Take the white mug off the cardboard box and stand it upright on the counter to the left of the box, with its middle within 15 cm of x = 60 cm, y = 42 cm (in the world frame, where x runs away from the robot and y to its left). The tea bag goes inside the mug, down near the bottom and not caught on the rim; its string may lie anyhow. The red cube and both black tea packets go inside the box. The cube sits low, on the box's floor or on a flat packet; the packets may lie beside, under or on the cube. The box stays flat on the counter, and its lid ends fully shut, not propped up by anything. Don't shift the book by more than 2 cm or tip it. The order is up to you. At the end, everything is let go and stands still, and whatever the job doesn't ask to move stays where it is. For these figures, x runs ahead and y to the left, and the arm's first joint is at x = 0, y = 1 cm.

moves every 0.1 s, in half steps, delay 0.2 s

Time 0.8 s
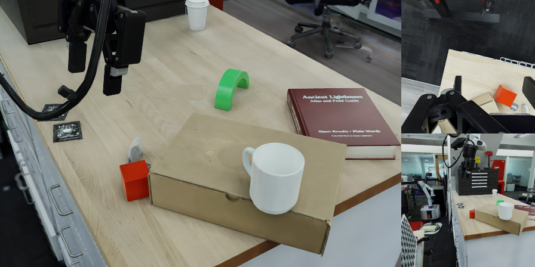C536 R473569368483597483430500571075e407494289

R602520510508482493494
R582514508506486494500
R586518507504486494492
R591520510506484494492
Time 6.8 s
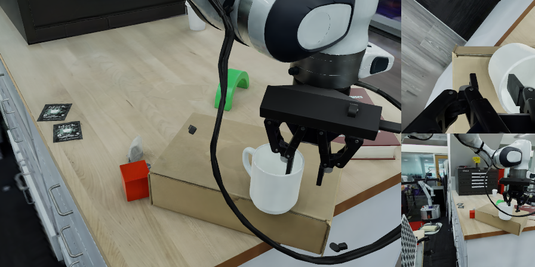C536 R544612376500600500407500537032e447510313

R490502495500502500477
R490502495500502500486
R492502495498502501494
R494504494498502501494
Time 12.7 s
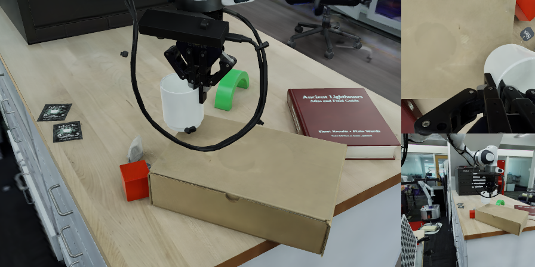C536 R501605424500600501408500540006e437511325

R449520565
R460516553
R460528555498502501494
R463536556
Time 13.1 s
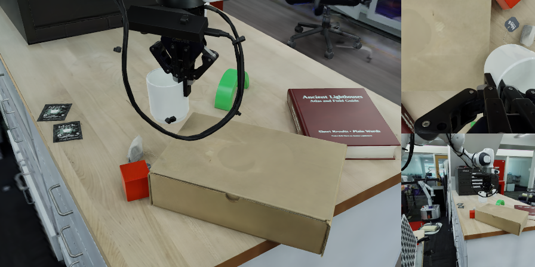C536 R494607433500600501408500540006e436514330

R459546562
R468538552
R469544554
R472550557
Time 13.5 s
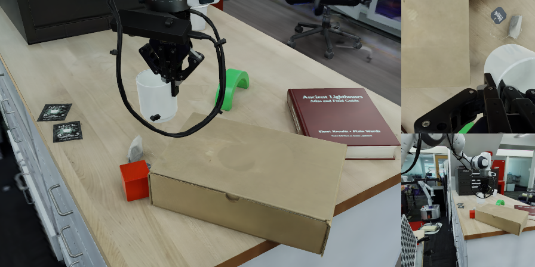C536 R488613441500600499409500541006e437518335

R473554561500502500494
R477548553
R484550544
R491546535
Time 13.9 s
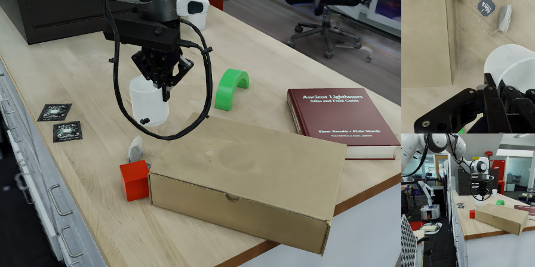C536 R484620447500600498409501542006e437524340

R495542527
R498536524
R497530520
R496522518
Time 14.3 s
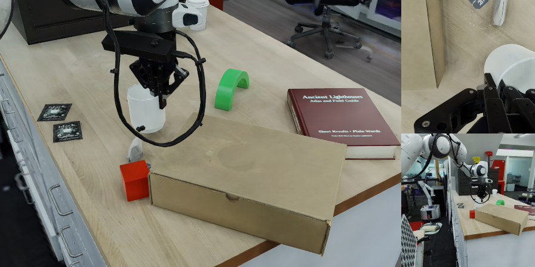C536 R482627450500600497409501542006e438528344

R497518516
R498518513
R500518511
R499520509
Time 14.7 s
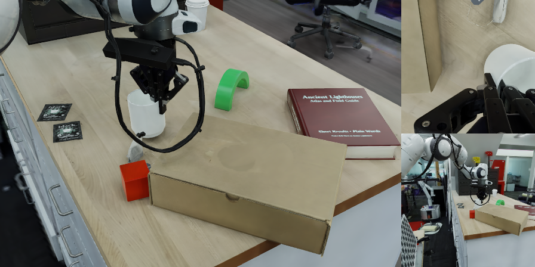C536 R482630451500600498409501542006e438530345

R499518509
R499512509
R498508507
R498504507
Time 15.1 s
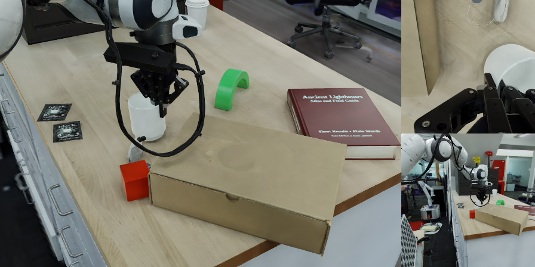C536 R482632451500600498409501542006e438531346

R498504507
R498504507
R498504507
R498504505
R497504503
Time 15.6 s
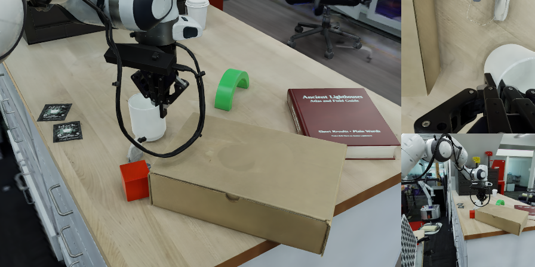C536 R482632452500600498409501542006e438531346

R498504501
R497504499
R497504497
R497504497
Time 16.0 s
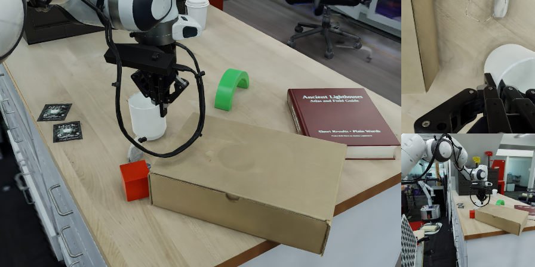C536 R482632453500600499409501542006e438532346

R497504497
R499504496
R499504496
R499504496
R499504496500500500529
R499504496500500500529
R499502496500500500529
R499498496500500500519
R504492499500500500511
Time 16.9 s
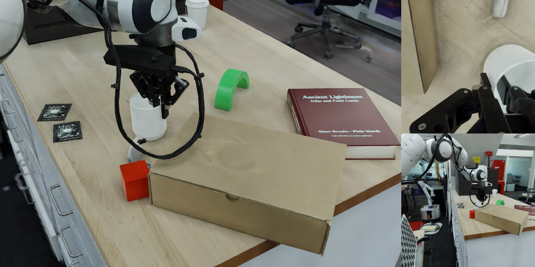C536 R482634453500600499409500542025e438532346

R504490499
R504490499
R504490499
R504492499
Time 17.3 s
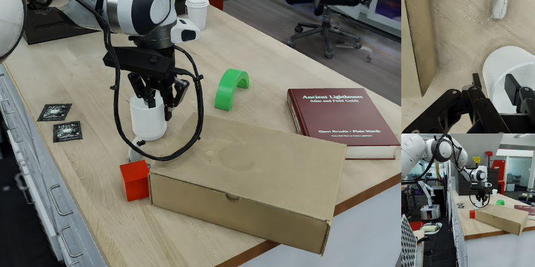C536 R482634453500600500409500542035e438531346

R503494497
R501498497
hold
hold
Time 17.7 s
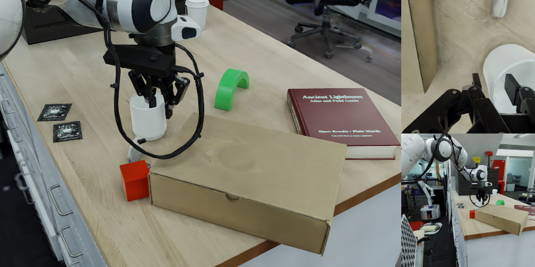C536 R482633453501600500409500542035e438531346

hold
R499502496
hold
hold
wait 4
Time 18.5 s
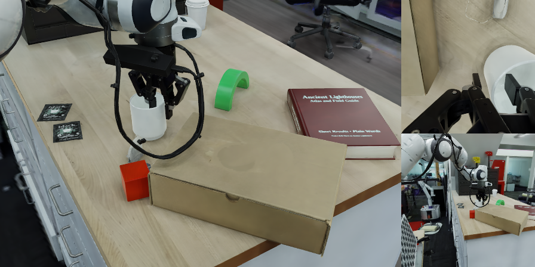C536 R482633452500600499409501542035e438531346

hold
R498474501
R497448499
R486422480500502500500
R474402463
R458424437501504502506
R446454415501506502506
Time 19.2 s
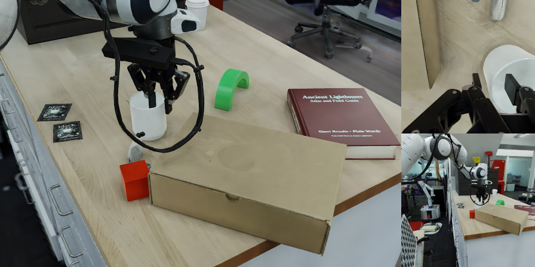C536 R482625451501600499409501542035e437527343

R452482426501506502505
R455510429503506503500
R460526442505506502500
R464534447507506502500
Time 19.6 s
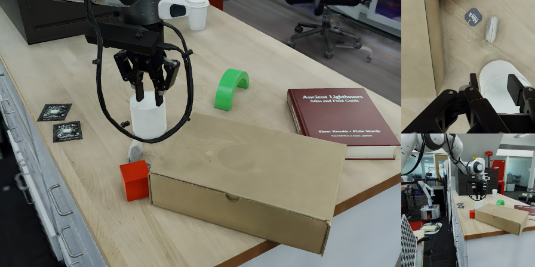C536 R476620441501600496409502542041e433518336

R466530455507506502500
R472520465507506502500
R478514476509506501500
R484512487509506501500
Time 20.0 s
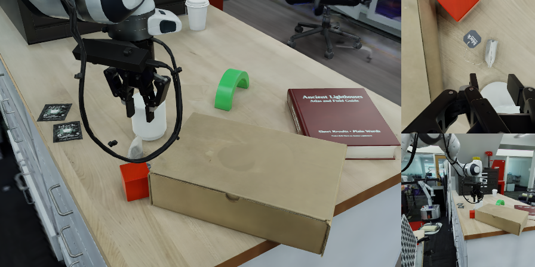C536 R472625434501600495409503542041e431514333

R486512492510506503500
R488514496510508503500
R489514498510508503500
R489514500510506503500
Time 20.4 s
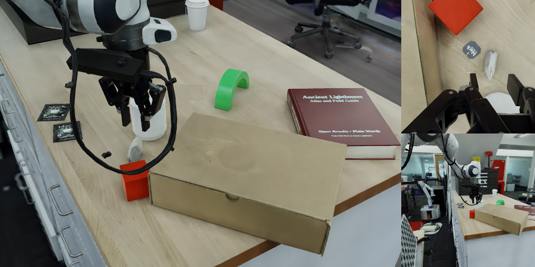C536 R471627431501600496409503542041e430513331

R488512502509506501500
R491506503509506501500
R491500505509506501500
R494496506509506501500
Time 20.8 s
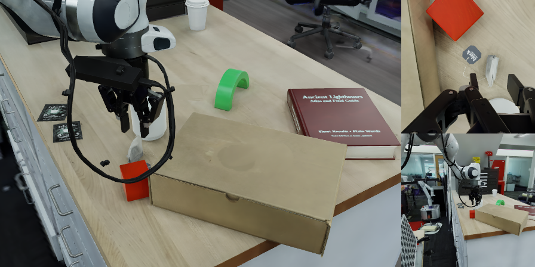C536 R470630430501600496410503543041e431513331

R495494508509506501500
R495494508507506502500
R495494508507506502500
R494496506507504502500
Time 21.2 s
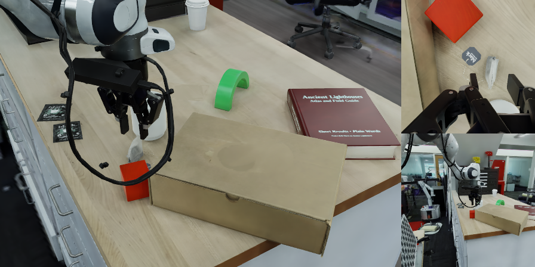C536 R470630430501600497410503543041e430512331

R495496504505504502500
R496498501
hold
hold
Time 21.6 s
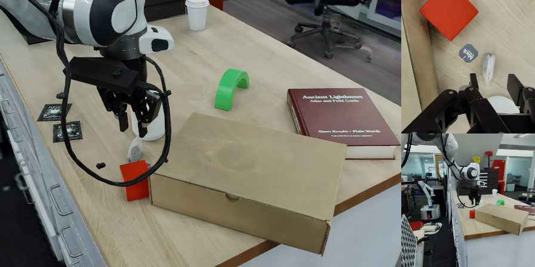C536 R470629431500600499411501545041e430512330

hold
hold
R499518504500508500500
R498536505500518500500
R498554507500518500500
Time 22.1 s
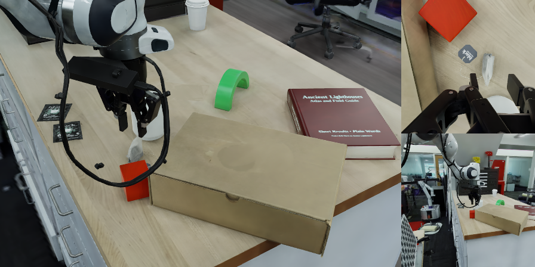C536 R469630431500600500412500547041e430512330

R498570507500514500500
R501558508498508501460
R502542510498504501460
R504522511497502499461
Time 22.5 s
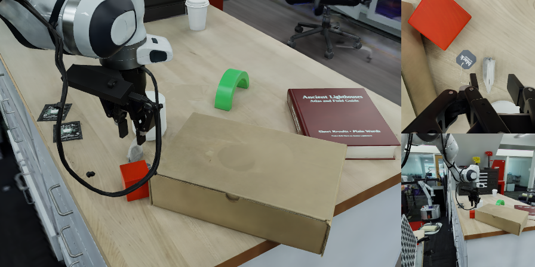C536 R469636430499600500415499553039e431513331

R505510513499502498471
R507504512499500498480
R507504512499500498489
R507506512
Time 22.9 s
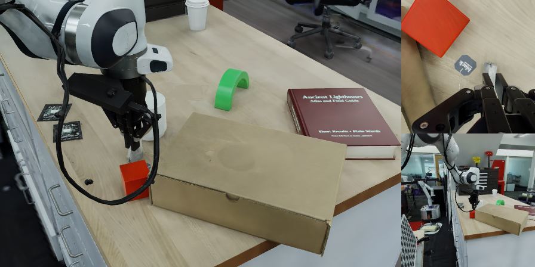C536 R469638430499600500416499554003e432514333

R504506511
R503506509
R502506506
hold
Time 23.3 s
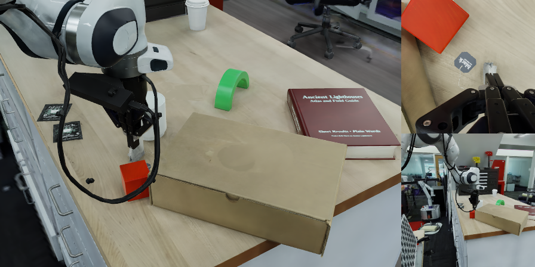C536 R469638432500600500416500554003e431515334

R501504497
R501502496
R500454494
R500404494
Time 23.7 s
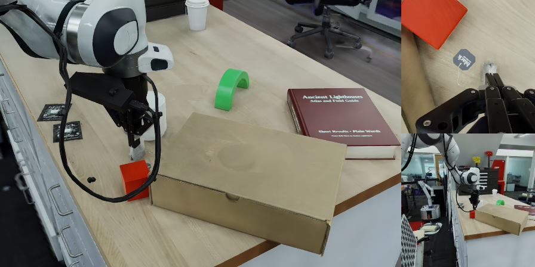C536 R469638432500600500416500554003e431515334

R500406494
R497420491
R492450484
R489476483
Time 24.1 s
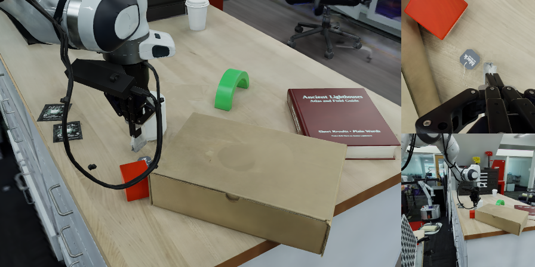C536 R471629434501600500416501554003e431514333

R489488483
R490490484
R491488486
R491488488
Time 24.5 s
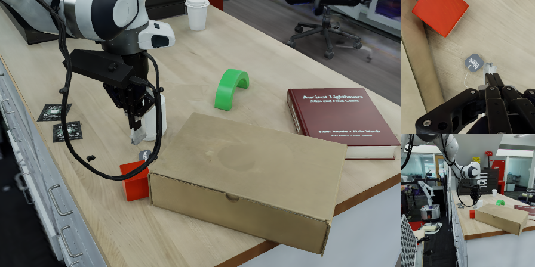C536 R470628433501600499416501554003e430512331

R492490490
R495494491
R497498492
R501500496
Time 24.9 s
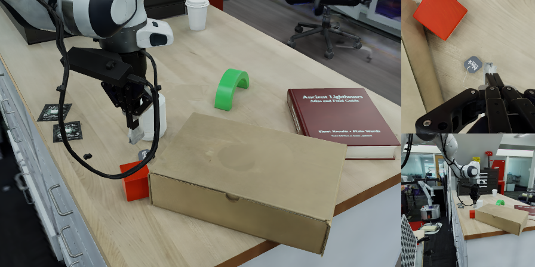C536 R469626432500600499416501554003e429512330

hold
R503502503
R503502503
R501502504
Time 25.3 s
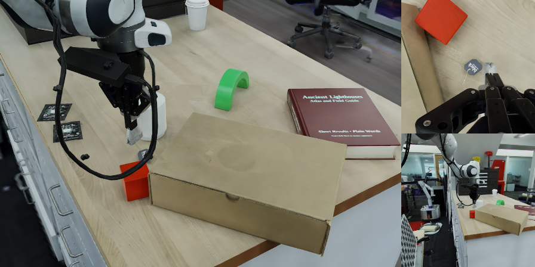C536 R469626431500600499416500555003e429511330

R501502504
R501502504
R501502504
R501502504
R501502504
R504474511502496499497
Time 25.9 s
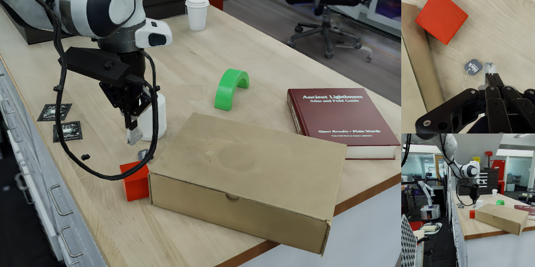C536 R469626431500600499416500554003e429511329

R506448521502492499497
R508406533502478499497
R510374539498468501497
R511364547498458501497
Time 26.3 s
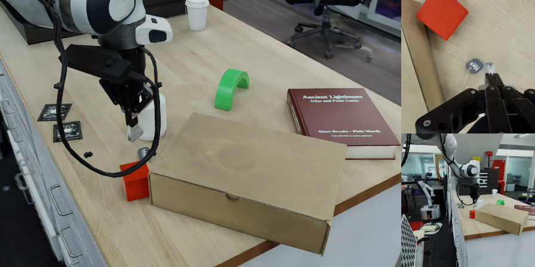C536 R470620434500600501413500549003e429510329

R514368555498454501497
R518402566498450501497
R521434575496450499497
R527484586496448499497
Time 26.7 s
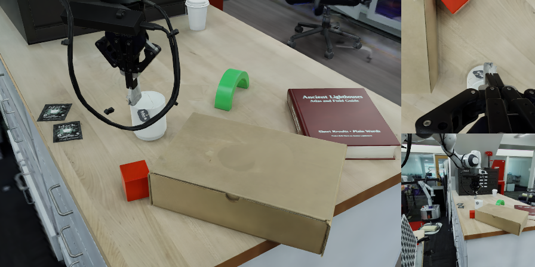C536 R470602440500600502405500530003e429511329

R532524595496448499497
R534566581495450498497
R534592569494454496497
R529586549494464496497
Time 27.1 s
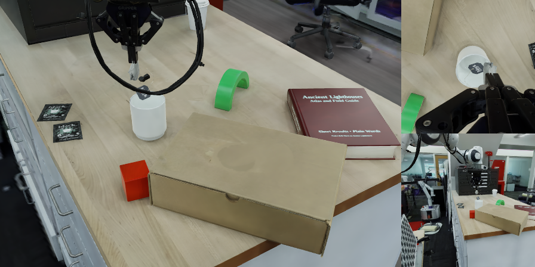C536 R471599450498600502400498503003e432516335

R525586533496470495497
R522584526498474494497
R520584520500478494497
R519566518502484493497
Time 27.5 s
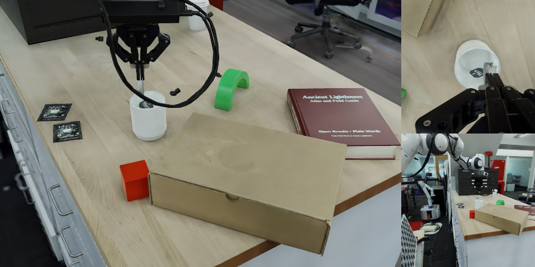C536 R472614454497600499401497485003e436525342

R516562515501490491497
R515554512501494491497
R514550508499496492497
R513546506500498494497
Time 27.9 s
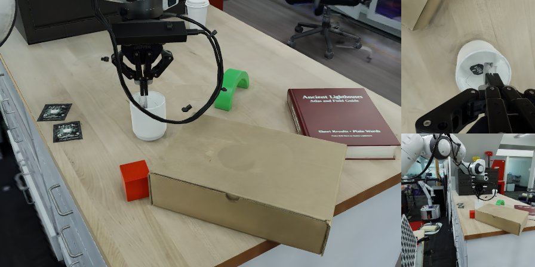C536 R473622456497600500402497480003e437528344

R513542506500498494497
R513538506501498491497
R512534504501498491497
R512532504499498492497
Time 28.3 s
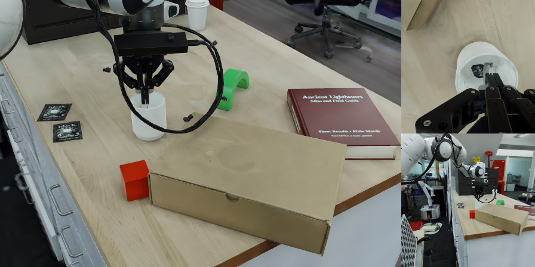C536 R473627456496600500402496479003e438530345

R511530502499500492497
R512530504499500492497
R512524504501500491497
R512518504501500491497
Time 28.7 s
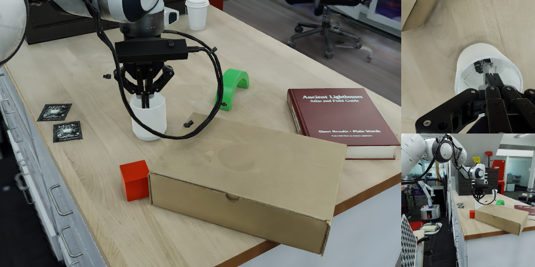C536 R473630456497600499402497479003e439531346

R512514504499500492497
R513512502499500492497
R514510503499500492497
R510510505500500494497
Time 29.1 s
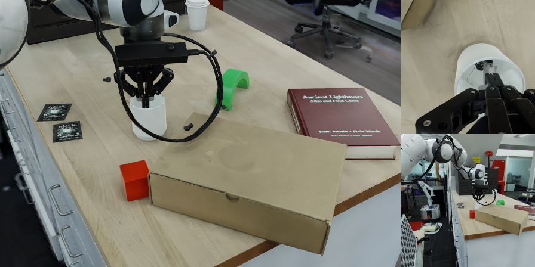C536 R473631456497600500402497479003e439532346

R506508504
R503506503
hold
hold
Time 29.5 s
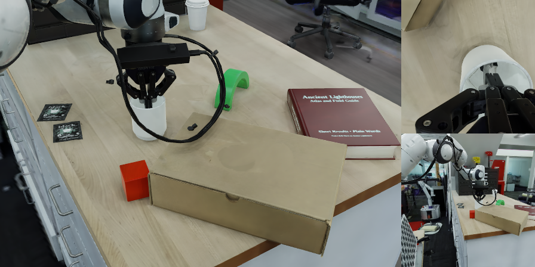C536 R475633456500600500403500478003e439532346

R499496503
R499496503
R499496503
hold
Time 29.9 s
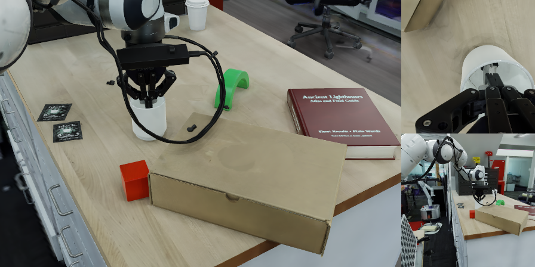C536 R475633456500600500402500479003e439532346

hold
hold
hold
hold
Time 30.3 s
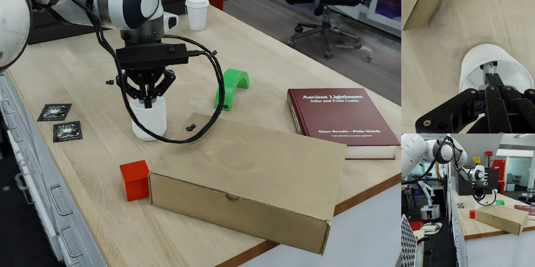C536 R475633456500600500402500479003e439532347

hold
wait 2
R499502498500500500515
R499500498500500500515
R499500498500500500514
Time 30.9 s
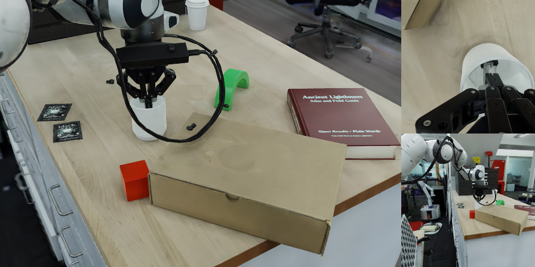C536 R475632457500600500402500479004e439532347

R499500498500500500505
hold
hold
hold
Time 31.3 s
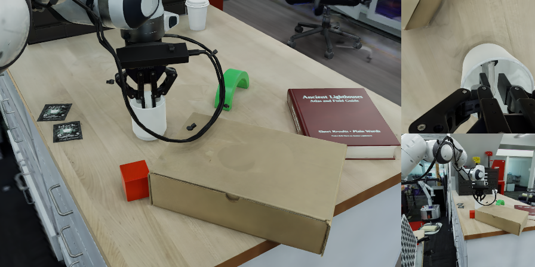C536 R475632457500600500402500479018e438532346

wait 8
R499470496
R499442496
R503418484495492487500
R505406468491486476500
R505422449487480464511
R501444432484476457511
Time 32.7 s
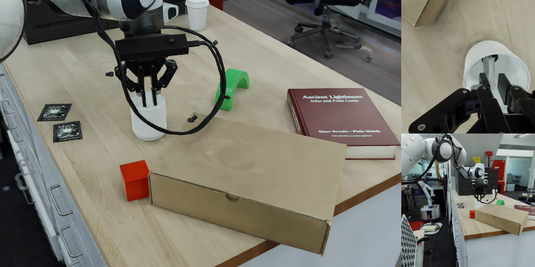C536 R476623456508600500403507475019e436528344

R498474418482476456516
R498492413483476453507
R499506415487476454513
R499512415489474453506
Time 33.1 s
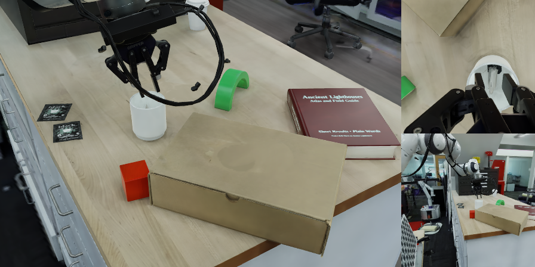C536 R477618449528596494410524464036e430521341

R497516416490474455512
R497514416490474455506
R495514417491474457513
R494514419491472457508
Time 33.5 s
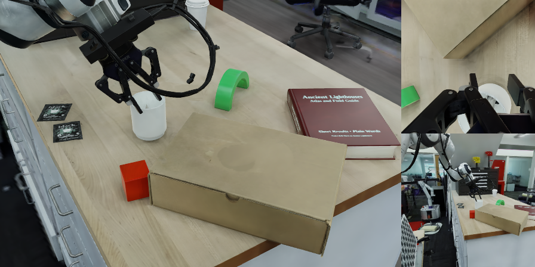C536 R478621438551585492424542451047e424514336

R495516421491472457512
R495516423491472457505
R497518427491474458500
R498516435491476463500
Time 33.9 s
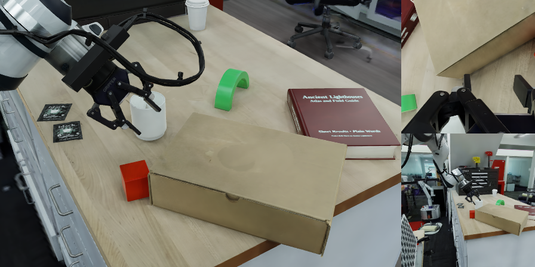C536 R479624427571570495443554438061e419511333

R499510445493480469500
R503504456496486476500
R507498468498490482500
R511494477499494485500
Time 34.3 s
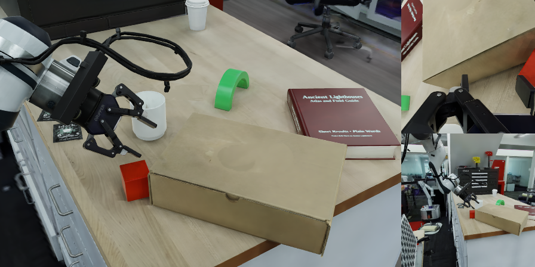C536 R479629419582558501459559430061e416509331

R511496479498496488500
R510498481498498490500
R509500484498496490500
R509502484498496490500
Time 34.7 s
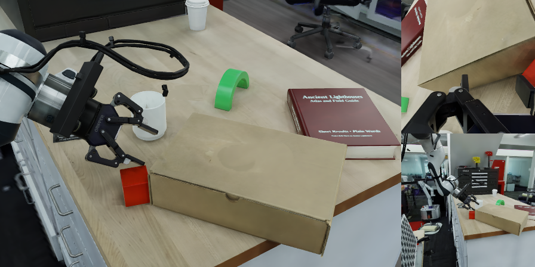C536 R481629416584554503464560429060e416509331

R507504485498498490500
R503502486498500494500
R501500491
hold
